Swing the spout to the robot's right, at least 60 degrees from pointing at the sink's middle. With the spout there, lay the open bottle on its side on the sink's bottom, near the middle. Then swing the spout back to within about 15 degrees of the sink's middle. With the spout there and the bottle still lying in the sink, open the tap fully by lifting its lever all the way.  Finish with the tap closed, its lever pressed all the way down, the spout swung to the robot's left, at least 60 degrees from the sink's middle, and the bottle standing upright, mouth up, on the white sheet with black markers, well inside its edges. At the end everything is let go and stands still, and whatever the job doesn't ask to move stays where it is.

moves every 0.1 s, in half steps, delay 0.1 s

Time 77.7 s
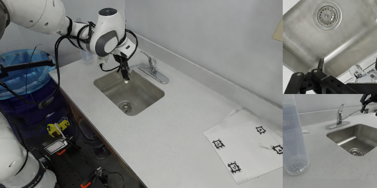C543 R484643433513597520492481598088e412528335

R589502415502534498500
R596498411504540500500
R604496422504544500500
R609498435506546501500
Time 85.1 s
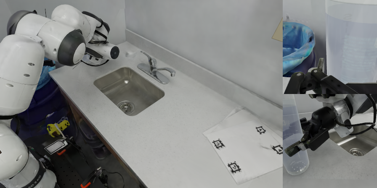C543 R403644515430526567569500572086e430561376

R500500498500500500460
R500500496500500500460
R500502496500500500460
R500502496500500500460
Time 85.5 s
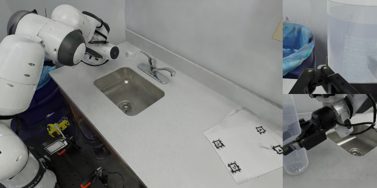C543 R403644515431525568570500572065e430561375

R500502496500500500460
R500502496500500500460
hold
hold
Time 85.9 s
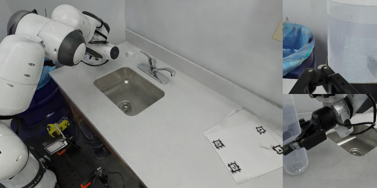C543 R404644515431525568570500571065e430560375

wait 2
R502476496
R503452494
R523424476496500496490
R539398458493500493490
R570392427485500486490
R591396401480498482490
R605412380474498477490
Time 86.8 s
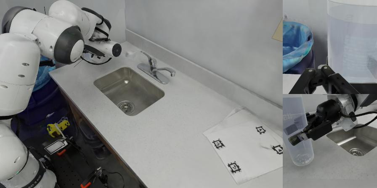C543 R415638507434534567572500570065e429553368

R606430368470498475490
R602450364463498470490
R596466365459498468490
R592478371456498463490
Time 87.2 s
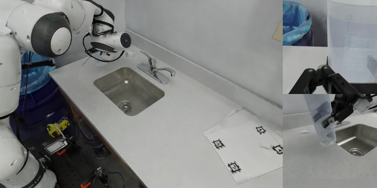C543 R432638491441553561572499569065e427544359

R589486374454500463490
R593490379452502461490
R596492383452504459490
R598492385452504455490
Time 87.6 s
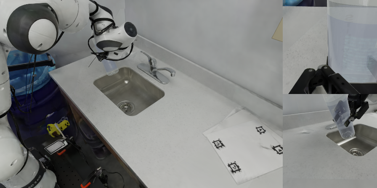C543 R448644473454576545572502570065e424539353

R600492390452506455490
R604492392453506453490
R606492392453506453490
R607492394455506451490
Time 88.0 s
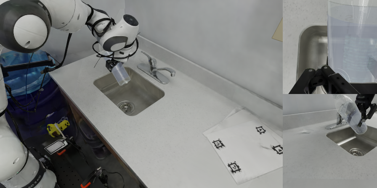C543 R465651455473593524573503569065e422537351

R607492396455506451490
R594486411462506458490
R578480426470506463490
R551468457480504476490
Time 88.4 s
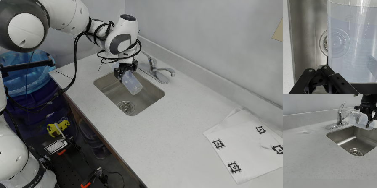C543 R480657439494600502574503567065e422537351

R530460481490504483490
R516454498495502489490
R512452503497502490490
R510452505497502490490
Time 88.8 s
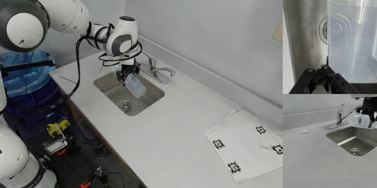C543 R481657437496600500575503567065e421537351

R512452503497502490490
R510454503499502492490
R506462503
R504476498
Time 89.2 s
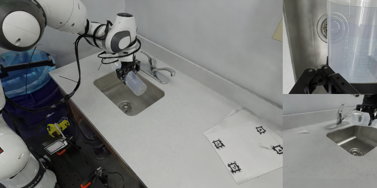C543 R482652438500600500575500566065e420536350

R502494498
R502506498
R500512500
R500512502
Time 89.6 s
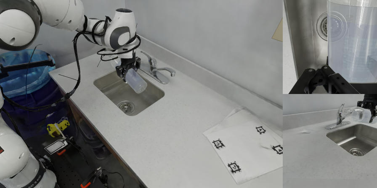C543 R483650437501600499575500566065e419535349

R500512502
R500510504
R500508504
R502504504
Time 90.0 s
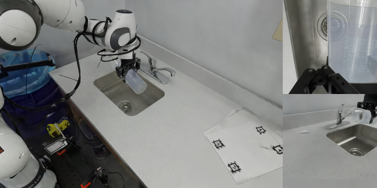C543 R482651437500600499575501566065e419535349

R502500504
R503498506
R503498506
R503520510502498500490
R501544512504496502490
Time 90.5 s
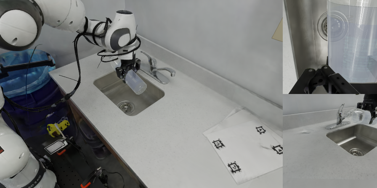C543 R482652437500600499575500566065e420536350

R499582512504496502490
R497614512504496502490
R495636508504496504490
R493644505504496504490
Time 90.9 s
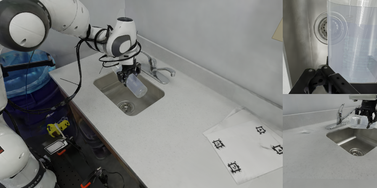C543 R483664439501600500575499566065e423540355

R496638500496496498490
R500630496491496493490
R505618490482498484490
R513610489476500479490
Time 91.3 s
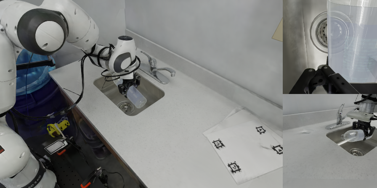C543 R482685438503600496574500567065e427547364

R515594493478500480490
R516584498482500482490
R516568498487500487490
R517556496491502489490
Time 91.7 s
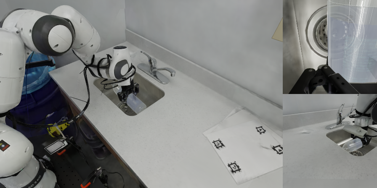C543 R482698437512598486574501568065e426555372

R517548494493502491490
R515544493495502493490
R511532493494500495490
R509520493
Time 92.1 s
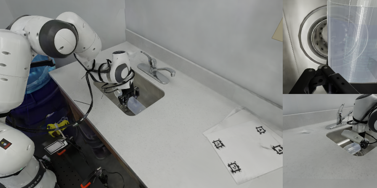C543 R484704437515597483574500567065e426560376

R507512493
R507508491
R505508488
R503508488
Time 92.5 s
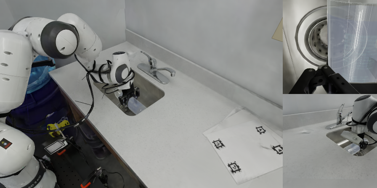C543 R484704438516597483574500567065e426561377

R501508490
R499508492
R499506492
R499506492
R499506492
R499506492
R499506494
R499506494
R499506494
R499504494
R499504494
R497504494
R496504496
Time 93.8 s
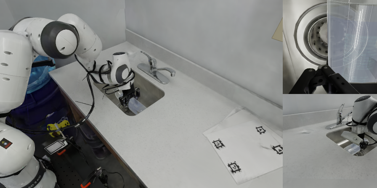C543 R485705437516597483574500567065e426561377

R496504496
R496504496
R496504496
R496504496
R496504496
R496504496500500502524
R496504496500500502524
R496504496500500500524
R500500502502500500517
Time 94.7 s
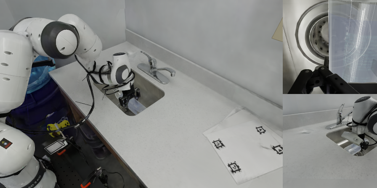C543 R485706435516597481574501567085e426561378

R499494510502500500507
R501494512
R501494512
R501494512
R501494512
R501494512
R499494510
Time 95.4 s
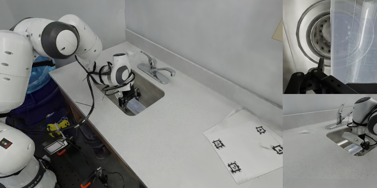C543 R485706435516597481574501567088e426561378

R499496508
R498472504
R498446502
R498406500
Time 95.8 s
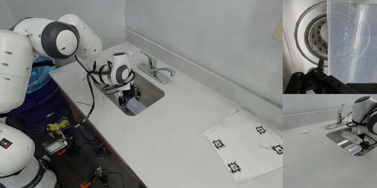C543 R485704437516597482574500567088e426560377

R497372494502500502500
R497338490506496503500
R496318481512494505500
R497308474516490506500
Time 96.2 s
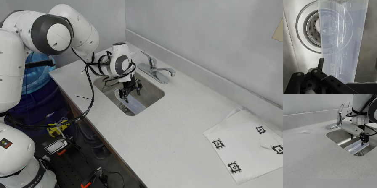C543 R487682440518597486574496567088e422550368

R499304466519490508500
R516314459521488508500
R533324457521488508500
R563352456519486506500
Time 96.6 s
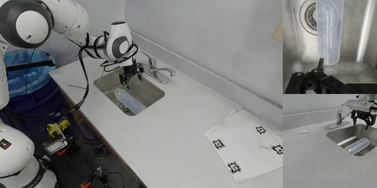C543 R491657439518598496571490569088e419539356

R587378459518486504500
R611408461516486504500
R628428469512488501500
R639440474512488501500
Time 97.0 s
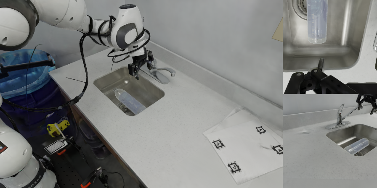C543 R507640434518598506568483572088e420535347

R645444481510488499500
R646458487510488499500
R646470491510488499500
R625506495508488499500
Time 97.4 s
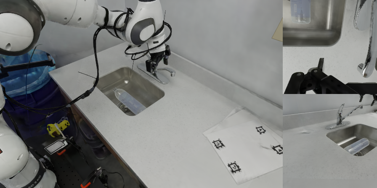C543 R527630430520597513565477573088e425537347

R607538497508490501500
R561572498504492500500
R526588499504494500500
R485576492504494500500
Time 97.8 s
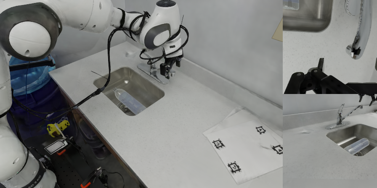C543 R538638427520597514563476574088e431541350

R452556481504496500500
R415528467506496501500
R388506456508498501500
R360494453508500503500
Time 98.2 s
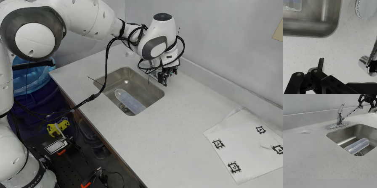C543 R532645426519597515562476574088e430540349

R340490453508502503500
R333492467508502503500
R332494477506502503500
R336494493506502503500
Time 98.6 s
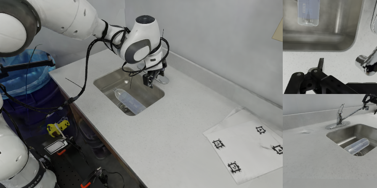C543 R512644423517597518564476573088e421533342

R343494506506502503500
R357496520506502503500
R371496527506502503500
R390496533506502501500
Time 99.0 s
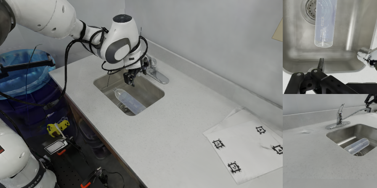C543 R491644427514597519565476572088e413529336

R406496535506502501500
R433480527
R454466517
R477430506
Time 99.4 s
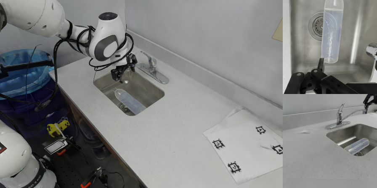C543 R479643433513597521565476572088e409528334

R488400497
R507384515502510496500
R522382538503516494500
R544414577503526490500
